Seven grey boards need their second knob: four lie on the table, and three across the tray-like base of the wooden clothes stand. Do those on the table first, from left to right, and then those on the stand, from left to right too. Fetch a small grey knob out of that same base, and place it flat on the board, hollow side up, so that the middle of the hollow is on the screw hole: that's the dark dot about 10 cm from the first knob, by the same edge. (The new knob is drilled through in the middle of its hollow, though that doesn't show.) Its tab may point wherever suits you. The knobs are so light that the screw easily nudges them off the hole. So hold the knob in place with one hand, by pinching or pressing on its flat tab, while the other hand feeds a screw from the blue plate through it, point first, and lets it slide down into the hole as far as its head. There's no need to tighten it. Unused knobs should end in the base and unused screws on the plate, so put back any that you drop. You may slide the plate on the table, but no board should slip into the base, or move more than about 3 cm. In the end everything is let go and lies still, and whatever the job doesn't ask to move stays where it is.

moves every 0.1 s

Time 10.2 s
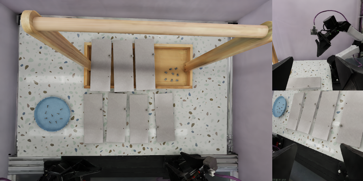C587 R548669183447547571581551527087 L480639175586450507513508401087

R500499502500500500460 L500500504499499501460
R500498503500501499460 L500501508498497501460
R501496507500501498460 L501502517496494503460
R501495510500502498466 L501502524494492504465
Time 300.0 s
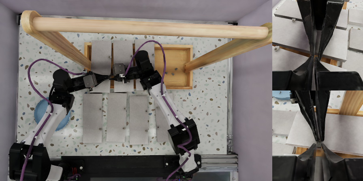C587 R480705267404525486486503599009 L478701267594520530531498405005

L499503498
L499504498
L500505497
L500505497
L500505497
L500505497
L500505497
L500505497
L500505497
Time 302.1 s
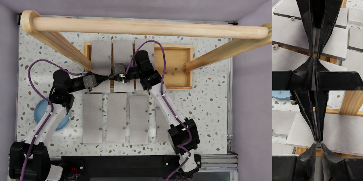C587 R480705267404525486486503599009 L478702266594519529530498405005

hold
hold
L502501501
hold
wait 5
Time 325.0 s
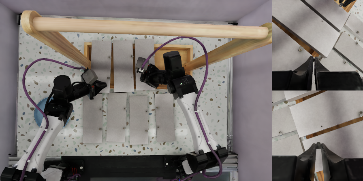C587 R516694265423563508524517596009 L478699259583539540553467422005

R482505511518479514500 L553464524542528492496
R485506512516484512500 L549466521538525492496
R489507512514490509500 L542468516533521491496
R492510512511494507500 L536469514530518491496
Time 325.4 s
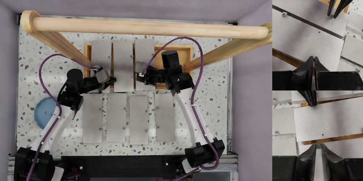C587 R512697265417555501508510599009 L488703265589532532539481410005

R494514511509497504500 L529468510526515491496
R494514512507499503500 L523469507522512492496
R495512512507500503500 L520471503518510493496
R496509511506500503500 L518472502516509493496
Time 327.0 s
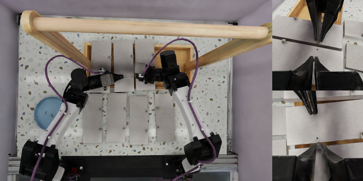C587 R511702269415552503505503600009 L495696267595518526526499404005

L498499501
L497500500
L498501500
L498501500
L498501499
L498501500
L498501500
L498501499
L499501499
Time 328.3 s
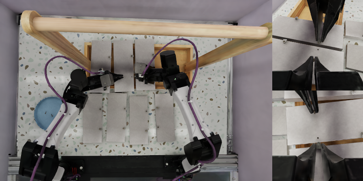C587 R511702268415552502505504600009 L495696267595519527527499404005

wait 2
R500499500
R500498500
R500497500
R500496500
R498496500
R496495501
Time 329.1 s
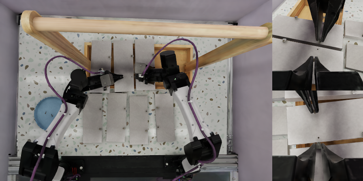C587 R511703268415552502505505600009 L495696267595519527527499404005

R492495501501498500500
R489495501501497500500
R487495502502496500500
R485495500502496501500
R484495499501495501500
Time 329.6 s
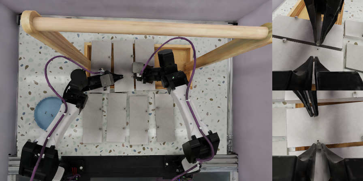C587 R509703268415553500503505600009 L495696267595519527527499404005

R484495499501495501500
R486494501502496501500
R488495499501496501500
R491496499501497501500
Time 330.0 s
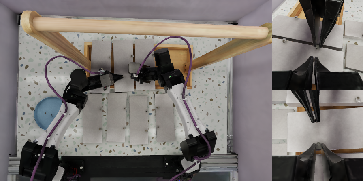C587 R506703268415553498500505600009 L495696267595519527527499404005

R493496500
R495498500
R495499500
R495502500
R495504500
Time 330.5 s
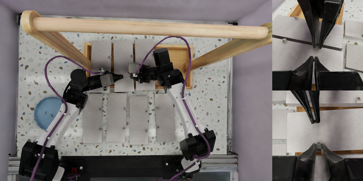C587 R506703268415553497499505600009 L495696267595519527527499404005

R495506500
R495507500
R495507499
R495508498
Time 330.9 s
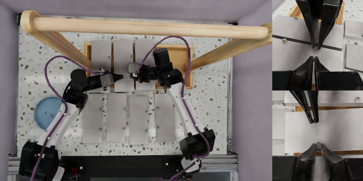C587 R505704269415553497499504600009 L495696267595519527527499404005

R496507498
R496505498
R496504498
R496503497
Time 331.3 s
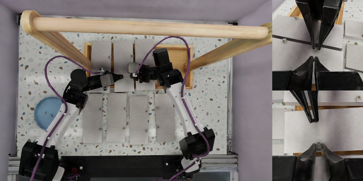C587 R505705269415553497499504600009 L495696267595519527527499404005

R496503497
R496503497
R496500498
R497500499
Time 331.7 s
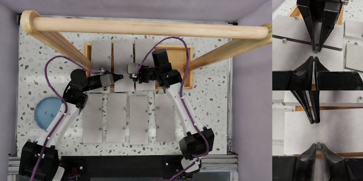C587 R504706268415552497498503600009 L495696267595519527527499404005

hold
hold
hold
hold
R501500500500500500514
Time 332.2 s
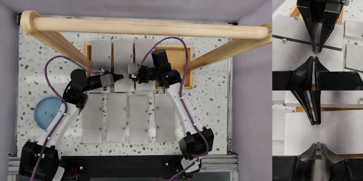C587 R504706268415552497498503600010 L495696267595519527527499404005

R501500500500500500514
R501500500500500500512
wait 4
R500499499
R500498499
R500494499
R501489499
R502483500500501501500
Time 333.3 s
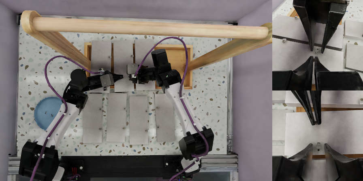C587 R504706268415552496498503600022 L495696267595519527527498404005

R502477501
R502473501500502505500
R502470502501503508500
R502470503502503511500
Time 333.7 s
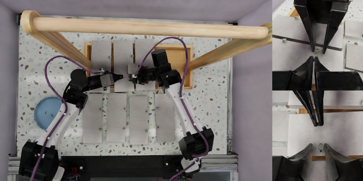C587 R504705267413549495497506600022 L495696267595519527527498404005

R504472504503504513500
R504472506504504514500
R503472507505505514500
R502473508505504514500
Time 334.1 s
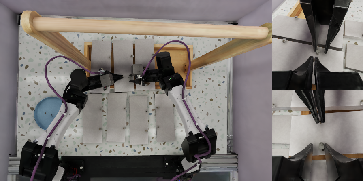C587 R504705266408540497499507600022 L495696267595519527527498404005

R502474508505504513500
R502476509505504512500
R503477509505504511500
R503480509505504509500
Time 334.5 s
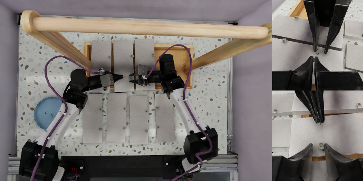C587 R504705266405530499501507600022 L495696267595519527527498404005

R503482508505504507500
R503485508505503505500
R503488508504503503500
R503489508503503502500
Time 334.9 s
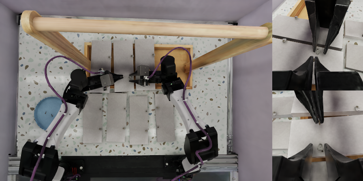C587 R504705266403525500501505600022 L495696267595519527527498404005

R504491507502503501500
R504493506502503501500
R504493506502503501500
R504492506501503500500
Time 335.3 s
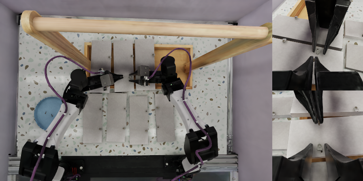C587 R504705267403525500501503600022 L495696267595519527527498404005

R504492506
R504492506
R504492506
R504492506
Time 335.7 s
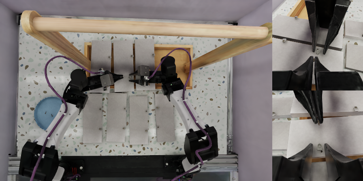C587 R504705267403524500501504600022 L495696267595519527527498404005

R504492506
R503493505
R502493504
R500493503
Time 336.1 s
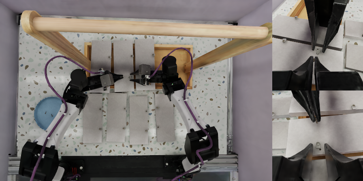C587 R505705268403525502503505600022 L495696267595519527527498404005

R499493502
R499494501
R499496501
R499498500
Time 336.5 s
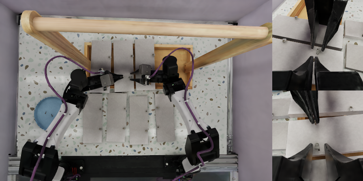C587 R505704268403525503504503600022 L495696267595519527527498404005

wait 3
R500500498
R500500497
R501501495
R501502495
R501504495
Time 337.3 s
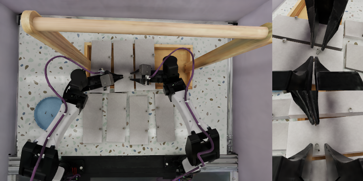C587 R505703268403525503504503600022 L495696267595519527527498404005

R501507495
R501510495
R501512495
R501514495
R501515495
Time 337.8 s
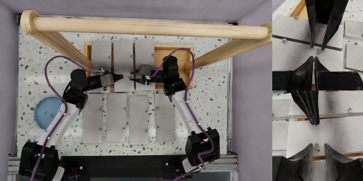C587 R505703268403525503504502600022 L495696267595519527527498404005

R501515495
R501514495
R501514495
R501514495
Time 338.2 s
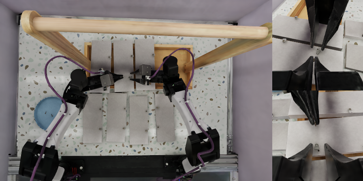C587 R505703268403525504504502600022 L495696267595519527527498404005

R501514495
R501513495
R500510497
R500507499
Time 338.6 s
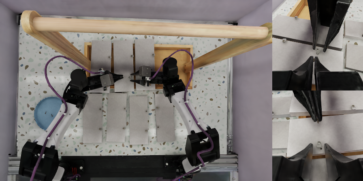C587 R505705267403525503504503600022 L495696267595519527527498404005

R500505500
R500505499
R500505499
R500505499
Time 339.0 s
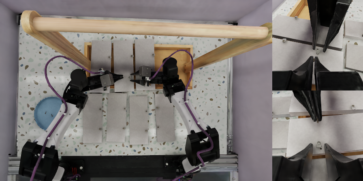C587 R505705267403525503504502600022 L495696267595519527527498404005

R500504499
R500503499
R500503499
R500503499
R500502499
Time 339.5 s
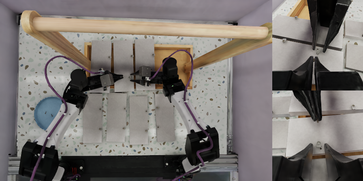C587 R505705267403524503504502600022 L495696267595519527527498404005

R500502499
R500502499
R500502499
R500502499
R500502499
R500502499
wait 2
R500501500499500500485
R500501500499500500485
R500501500499500500489
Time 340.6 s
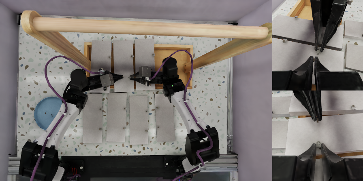C587 R505705267403524503504502600009 L495696267595519527527498404005

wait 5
R500499499
R500498499
R500495500
R500491500
R500490500
R500488501
